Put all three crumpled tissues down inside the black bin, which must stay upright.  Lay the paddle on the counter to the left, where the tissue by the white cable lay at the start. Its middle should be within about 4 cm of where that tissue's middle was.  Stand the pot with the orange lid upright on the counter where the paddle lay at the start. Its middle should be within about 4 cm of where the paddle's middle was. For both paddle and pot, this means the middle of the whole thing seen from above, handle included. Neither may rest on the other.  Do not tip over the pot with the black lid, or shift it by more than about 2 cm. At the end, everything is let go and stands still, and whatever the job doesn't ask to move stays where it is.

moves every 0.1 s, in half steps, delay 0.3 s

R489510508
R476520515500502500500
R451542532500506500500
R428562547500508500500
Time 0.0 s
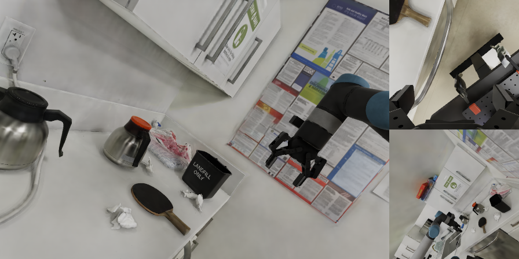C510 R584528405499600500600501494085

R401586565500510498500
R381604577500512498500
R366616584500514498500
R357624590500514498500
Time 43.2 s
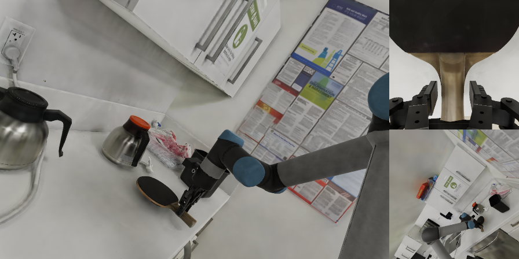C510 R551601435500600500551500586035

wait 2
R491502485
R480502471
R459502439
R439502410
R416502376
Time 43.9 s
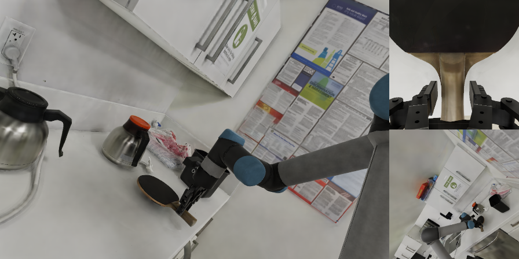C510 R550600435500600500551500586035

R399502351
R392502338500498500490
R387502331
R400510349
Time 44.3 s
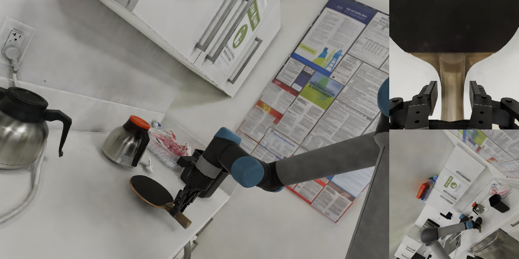C510 R544600426500600500551500586035

R414518366
R440536404
R463554436
R480556461
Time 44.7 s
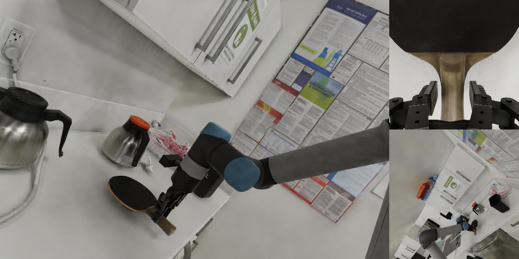C510 R531600408500600500550500587035

R491554477
R497540486
R500528490
R500518492498500498527
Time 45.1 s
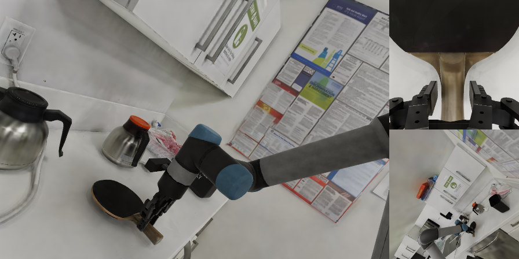C510 R525605400500600500550500587035

R500514492498500498527
R501510494500500498527
R501506494500500500527
R501502496500500500524
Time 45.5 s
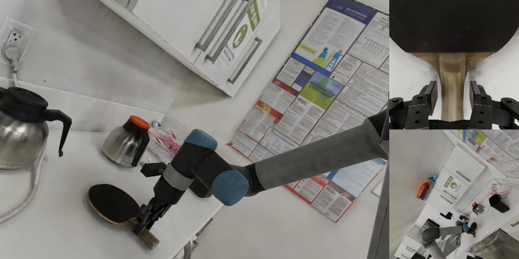C510 R525608399500600500550500587035

R502498498500500500510
hold
hold
R500496502
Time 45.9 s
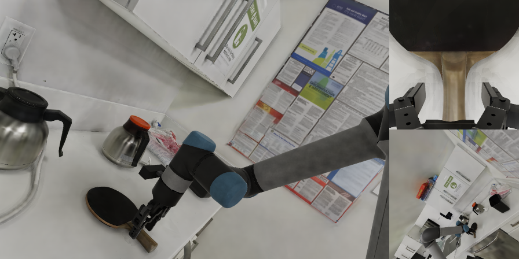C510 R525609398500600500550500587062

R500496502
R498496502
R498498502
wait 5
R500482502
R500464502
R495428513505502505523
R489396527510506510523
R469384569527516525523
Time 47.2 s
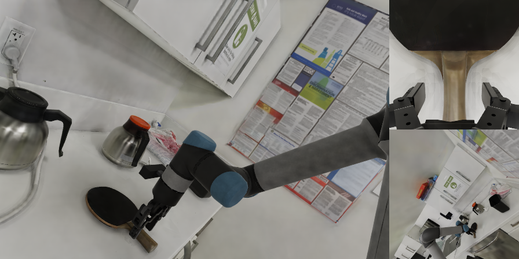C510 R525609398500600500550500587062

R450382608543524540523
R433392646556534556512
R422404671566540564500
R416412684571542571500
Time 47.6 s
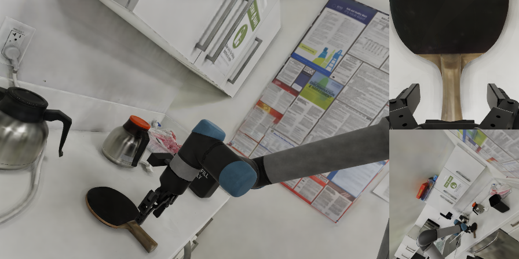C510 R523598401496600505552498585079

R416418690576544573500
R416422690576544575500
R416424692576546575500
R422428681571544571500
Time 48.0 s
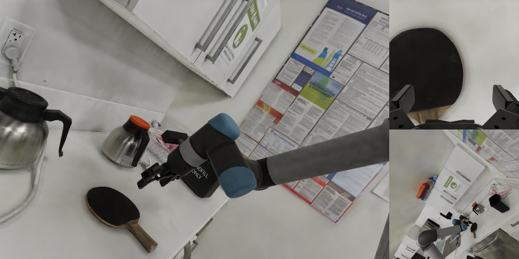C510 R513586421474591532565492575085

R428434669569540568500
R442446638556534556500
R454460609545526544500
R469476571529518531500
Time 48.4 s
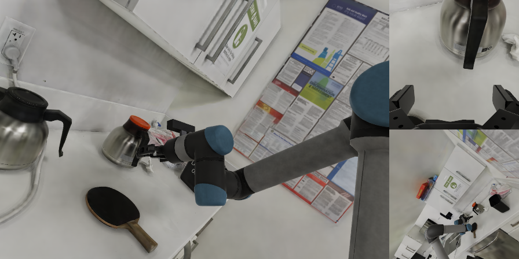C510 R502576444459565564580493559085

R482488540518510519500
R490498520508506511500
R495502507503502505500
R496506503
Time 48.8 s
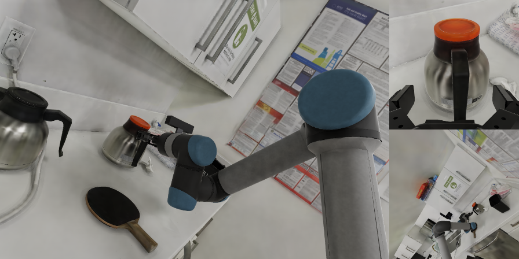C510 R496570459456541580588498548085

R498506498
R498506498
R500506498
R500504498
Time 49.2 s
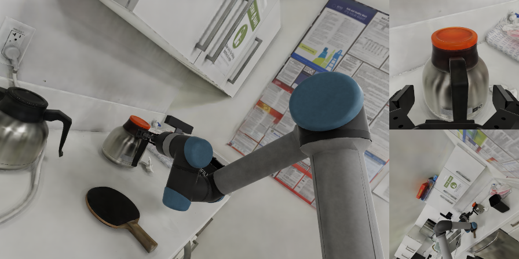C510 R496569461456537582588500547085

hold
hold
hold
hold
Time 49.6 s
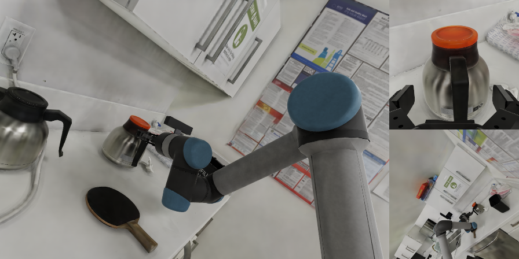C510 R495570461456537582588500547085

R495506515500496498500
R490514531500494498500
R480528561500488498473
R472538585500486498473
R464542595502488498473
R460542598502490498490
R462536585502494500484
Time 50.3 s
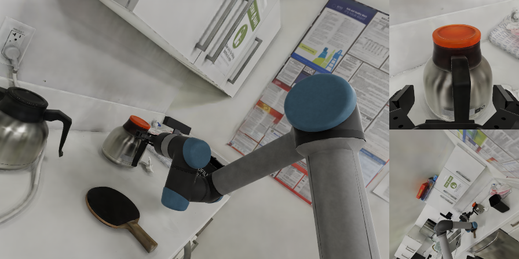C510 R494571464454538581587500549085

R467530572
R477520549
R488512533
R496506521500500498460
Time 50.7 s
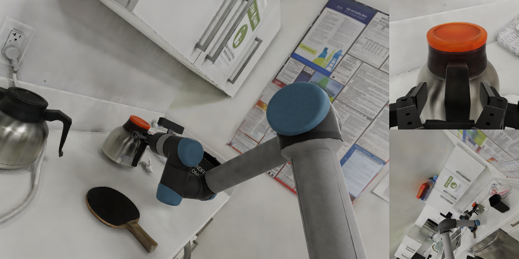C510 R489576474451538578585500553058

R501502514500500498460
R502502510500500498460
R502500508
R503498505500502500460
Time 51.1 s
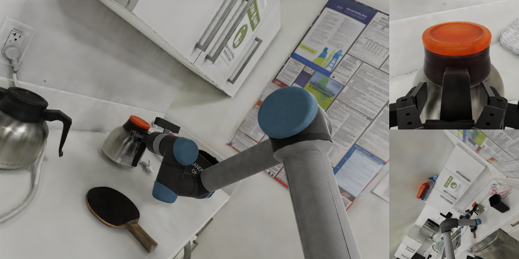C510 R486578478450537578584500554058

R503498505500502500467
R502498502500500500476
R502498502500500500476
R500498502500500500476
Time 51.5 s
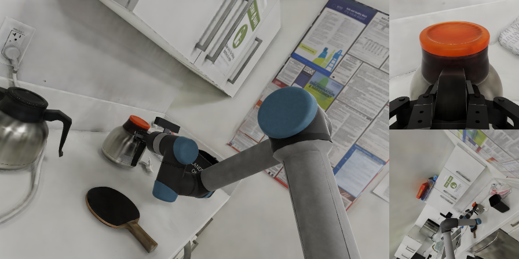C510 R486578479450538578584500554024

hold
R500490500
R500482500
R500470498
R500458498
R500452498
R500450498
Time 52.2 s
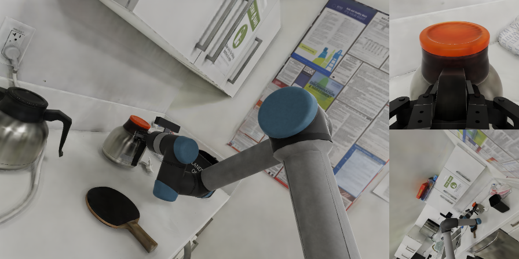C510 R487578480451538578584500554024

R500458498
R500468498
R500476498
R498480498
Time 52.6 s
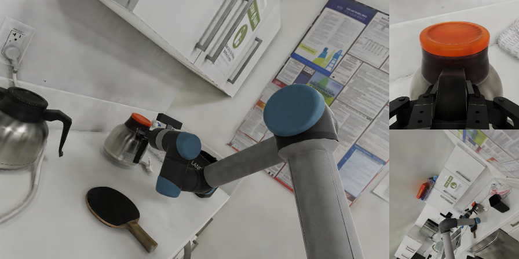C510 R487575480451539578584500554024

R498484498
R498488498
R498494498
hold
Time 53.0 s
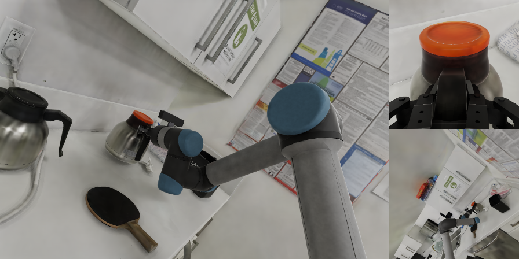C510 R487572480451539578584500554024

hold
R500504498
R500504498
hold
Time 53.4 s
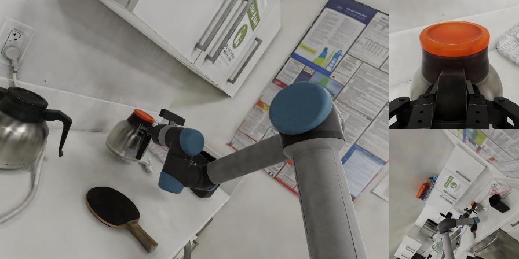C510 R487571480450538578584500554024

R500504498
R500504498
R500504500
R500504500
R508504490
R516504478
R536502456
R551498437
R575494414
R594490398
R610490388
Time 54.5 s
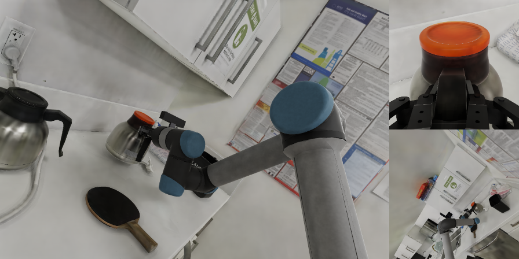C510 R489572477451538578584500554024

R624488384
R635488387
R641488390
R646490395
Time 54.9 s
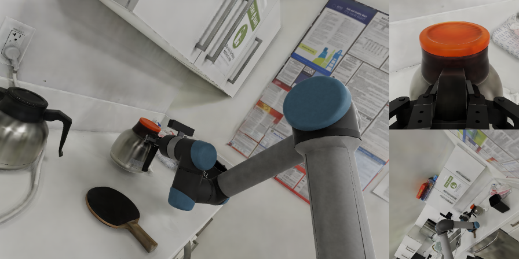C510 R499572465450539578584500554024

R651490398
R646490404
R643490408
R621500423
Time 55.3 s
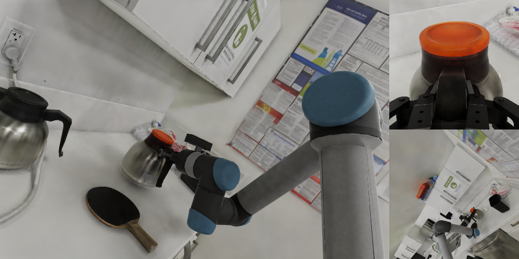C510 R515572452450539578584500554024

R601508435
R569524458
R544538473
R526542487
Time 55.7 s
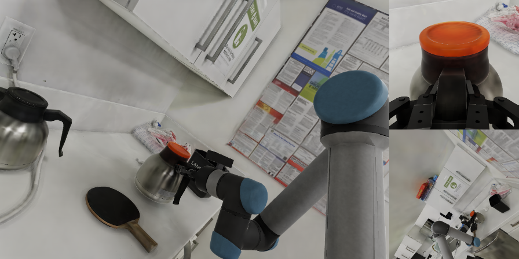C510 R532572440450538578584500554024

R513542495
R508530498
R504520501
R502512502500502500538
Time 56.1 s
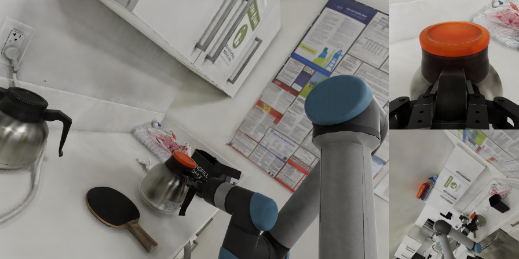C510 R538575436450538578584500554024

R503506504500502500538
R503504504500502500538
R501502504500500500538
R500502502500500500532
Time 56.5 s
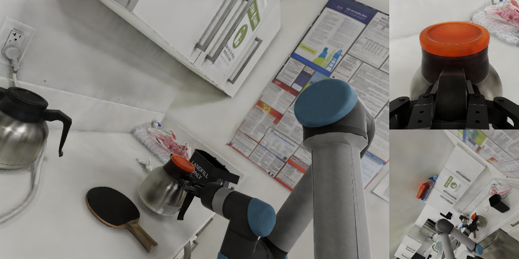C510 R539578436450538578584500554024

R500502502500500500518
R500502502500500500505
hold
hold
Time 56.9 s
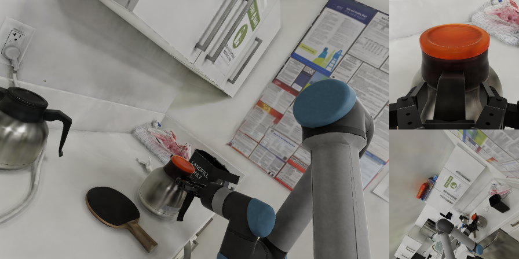C510 R539578436451537578585500553060

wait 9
R508490488500500500523
R514478477500500500523
R524444467493500495523
R531410461486498491523
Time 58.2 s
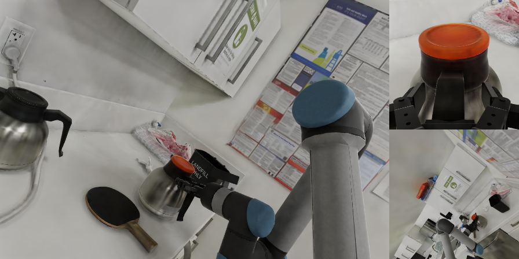C510 R539578436451537578585500553062

R520392490474496483512
R513400504470496484500
R500396533461494477500
R497412535465496480500
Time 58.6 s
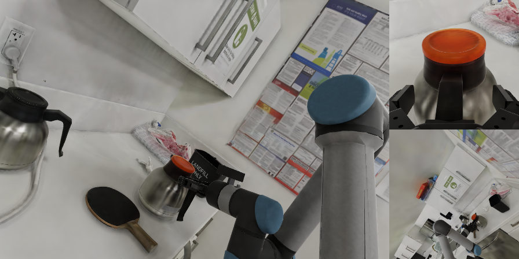C510 R541573433451540577584500554085

R479424578457492478500
R463436613450488475500
R448450649444486474500
R438458671437484472500
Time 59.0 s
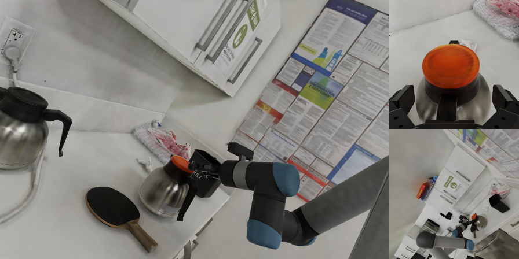C510 R541562436454555569583500555085

R431480683437484472500
R427502686437486472500
R425542678442488473500
R425576668446490474500
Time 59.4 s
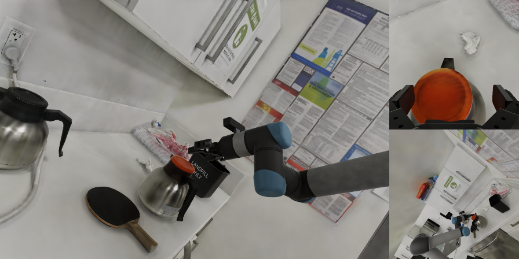C510 R536556453458574552580504559085

R426612651452492475500
R430638638458494476500
R429656626464496471500
R430666620466498464500
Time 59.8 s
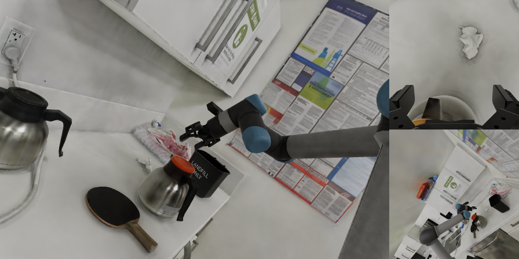C510 R527560474465589530578510562085

R436660609469498455500
R441654602470500451500
R451626581475500454500
R460602563480500459500
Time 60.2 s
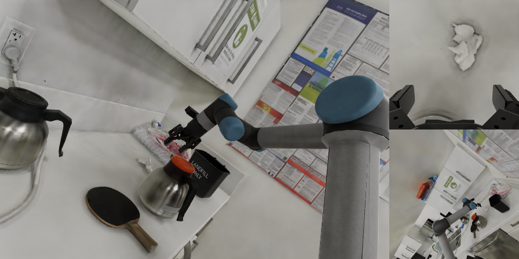C510 R519577491476596514578511561085

R471570540486500472500
R482544522492500481500
R488524511496500491500
R493512504
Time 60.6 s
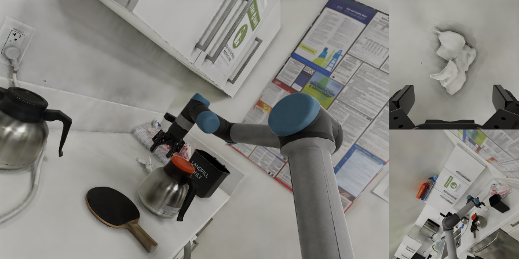C510 R513593502494600503579503561085

R494506501
R496504499
R496502499
hold
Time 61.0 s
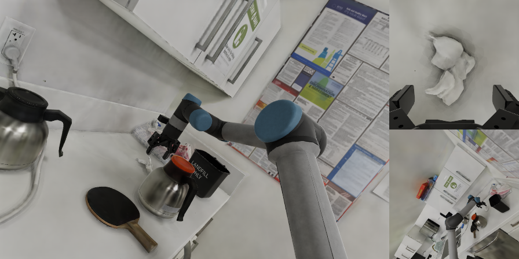C510 R511597504500600500579500561085

hold
hold
hold
hold
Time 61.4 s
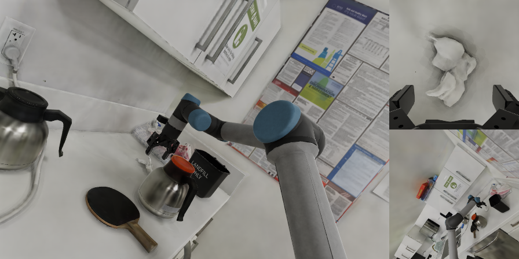C510 R511597504500600500579500561085

hold
R494514509
R487528519500498500500
R482552524
R481572526500496500500
R486580521
R491582514
R494562509
